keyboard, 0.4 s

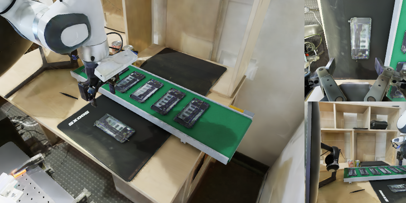R -170 471 538, 1 100 -1, 61 1 79, 81. Camera 646, -1 67 74, 100 1 0

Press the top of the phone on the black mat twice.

> z7
